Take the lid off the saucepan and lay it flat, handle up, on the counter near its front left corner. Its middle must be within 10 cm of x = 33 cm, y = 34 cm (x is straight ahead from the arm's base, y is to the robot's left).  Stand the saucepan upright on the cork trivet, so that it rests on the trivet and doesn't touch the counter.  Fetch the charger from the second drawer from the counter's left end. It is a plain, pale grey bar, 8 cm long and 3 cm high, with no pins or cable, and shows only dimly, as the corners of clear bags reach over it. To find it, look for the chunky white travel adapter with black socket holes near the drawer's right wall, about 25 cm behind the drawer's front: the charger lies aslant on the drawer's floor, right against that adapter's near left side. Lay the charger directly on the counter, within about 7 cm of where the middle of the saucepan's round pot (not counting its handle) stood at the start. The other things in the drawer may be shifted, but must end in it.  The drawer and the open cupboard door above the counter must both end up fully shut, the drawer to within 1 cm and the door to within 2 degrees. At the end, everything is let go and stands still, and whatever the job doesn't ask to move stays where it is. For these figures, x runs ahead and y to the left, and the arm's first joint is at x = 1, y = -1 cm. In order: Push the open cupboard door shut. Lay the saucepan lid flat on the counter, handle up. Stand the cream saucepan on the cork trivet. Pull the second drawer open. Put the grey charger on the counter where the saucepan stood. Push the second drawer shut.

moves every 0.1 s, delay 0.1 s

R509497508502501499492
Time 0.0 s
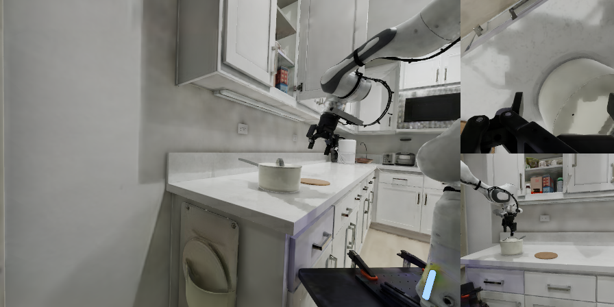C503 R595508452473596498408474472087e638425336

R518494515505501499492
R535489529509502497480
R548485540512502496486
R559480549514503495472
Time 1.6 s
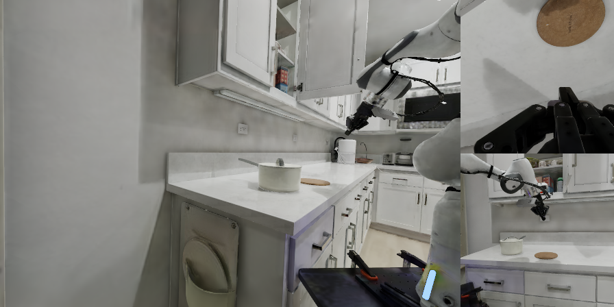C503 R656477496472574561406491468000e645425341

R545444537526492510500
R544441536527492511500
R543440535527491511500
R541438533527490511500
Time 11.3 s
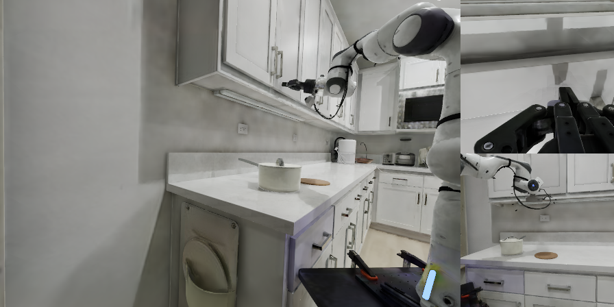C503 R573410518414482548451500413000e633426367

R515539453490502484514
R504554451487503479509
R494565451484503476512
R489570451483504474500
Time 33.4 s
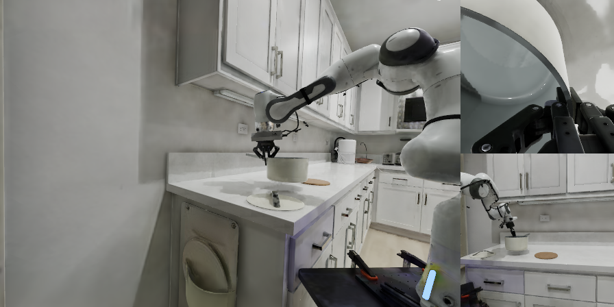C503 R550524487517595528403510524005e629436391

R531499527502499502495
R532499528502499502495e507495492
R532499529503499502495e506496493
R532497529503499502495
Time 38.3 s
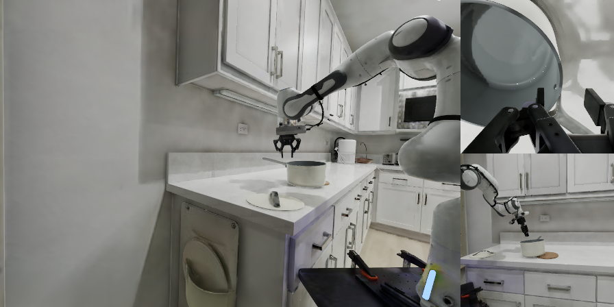C503 R577515500517594529403511520046e632431381

R500500497
R500500497
R499500497
R499499497
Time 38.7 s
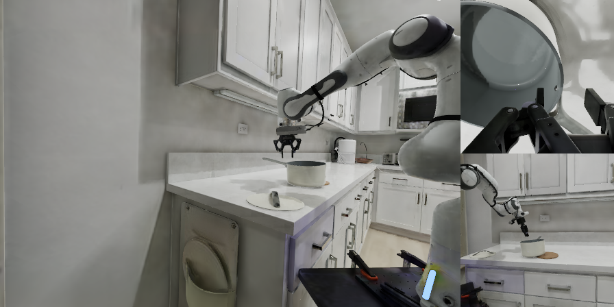C503 R578515500516594529403511520046e632430381

R499499498
hold
hold
hold
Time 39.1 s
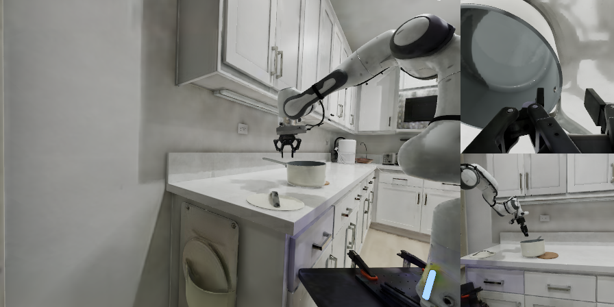C503 R577515499516594529403510520046e632430381

hold
R501514504499499500500
R502528509498499501500
R502532511
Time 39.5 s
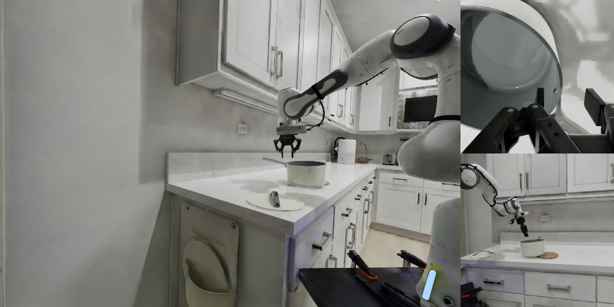C503 R578516499515595528403510520046e633431382

R503540516
R502543518
R499536516
R497530514
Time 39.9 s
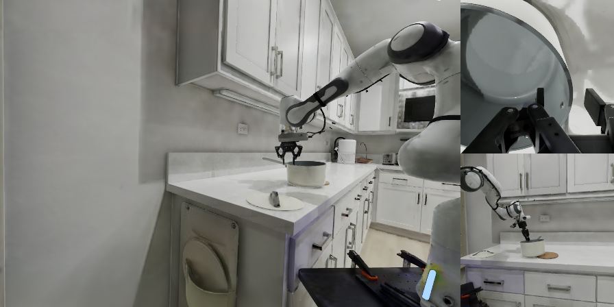C503 R580525501514595527402509519046e635433385

R496525512
R496516510
R496511509
R496507508501501499460
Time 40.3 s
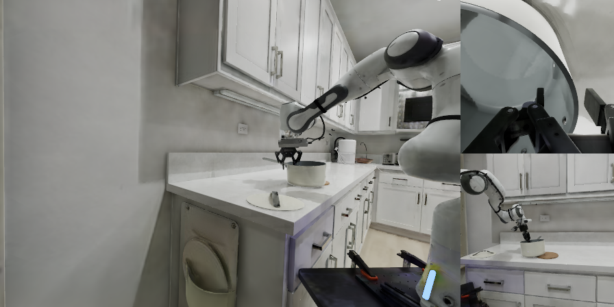C503 R580532503513596526402509518046e637435390

R496505508501502499460
R496505508501502499460
R497504508501501499469
R497504507501501499479
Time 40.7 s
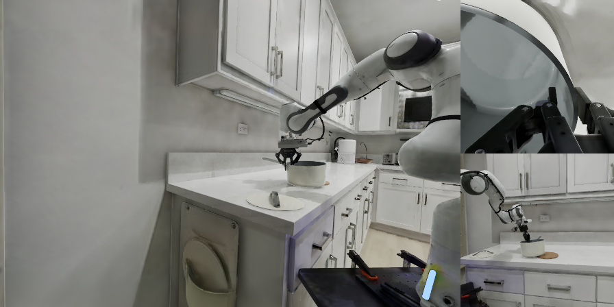C503 R580532503514595527402509519012e637435390

R498502506500501500488
R500502504500501500495
R500502501
R500502500
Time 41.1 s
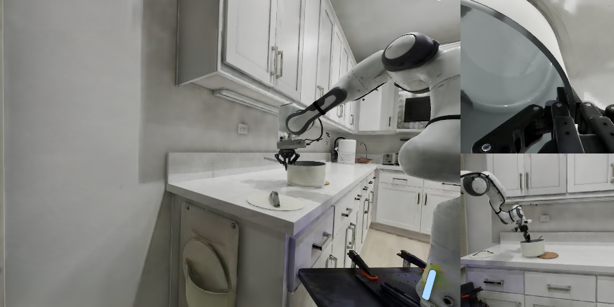C503 R579532504514595528402509519005e636436392

R500502500
R500502500
R500502500
R500502500
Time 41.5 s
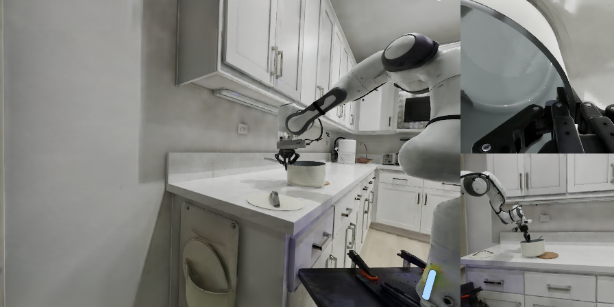C503 R579532504514595527402509520005e636436392

R500494500498500501496
R500485500497500501496
R500477499496500502496
R500469499495499503496
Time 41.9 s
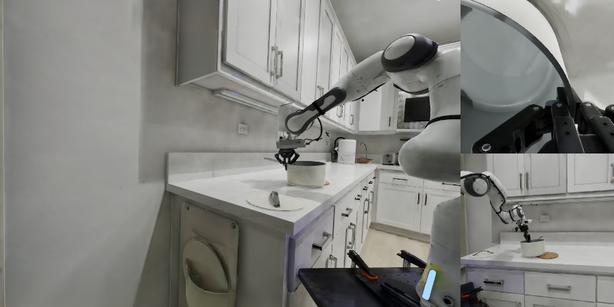C503 R580532505514595526403509521005e637437392

R500470497496498502496
R499472497498497501496e495492487
R499474496e494492486
R499476496500497499495
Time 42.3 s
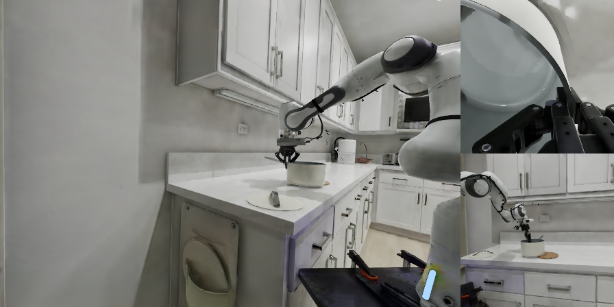C503 R580530505511597522403507522005e637437393

R499476496501497499495
R499476496501497499495
R500477497501498498495
R503480498502498497495
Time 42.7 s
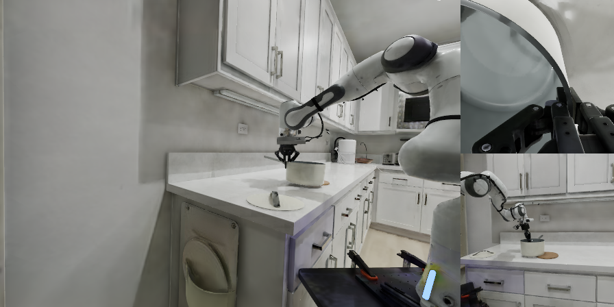C503 R579529505510597521402505520005e637437393

R505485499502499497495
R506492500
R505498500
R504503501
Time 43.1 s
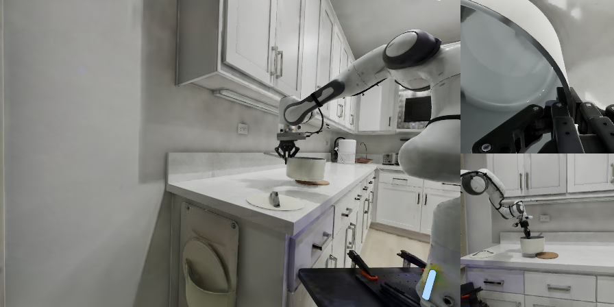C503 R579523504512596523402508519005e635435390

R503505501
R502505501
R501505501
R500504501
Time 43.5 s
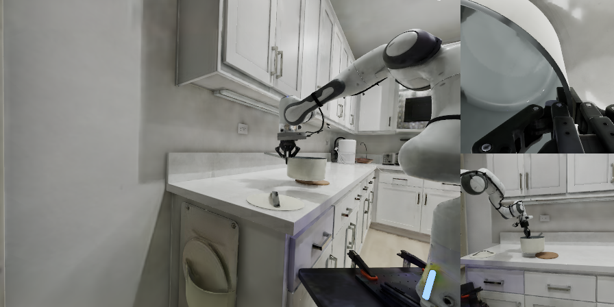C503 R580524504513597523402508519005e635435390

R499503501
R498501502
R498500502
R498500502
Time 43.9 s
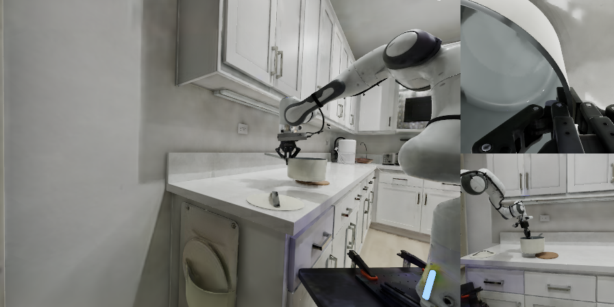C503 R580525504513597522402508519005e636435390

R498500502
R498500502
R505500510
R512500516
R522499527
R529499536
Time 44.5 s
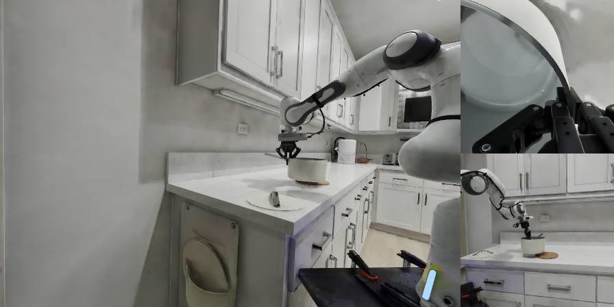C503 R581525505512597523402508519005e636435390

R525499534
R525499536
R523500534
R521499532
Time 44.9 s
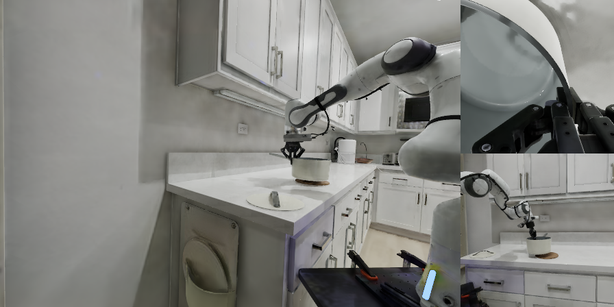C503 R591525515511597524402507519005e640438395

R520502529
R517505524
R514506520
R509506514
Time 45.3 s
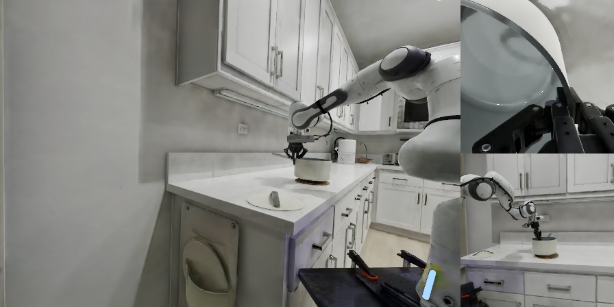C503 R597526522510596524402506519005e642442399

R505507509
R502507506
R500508504
R500508503
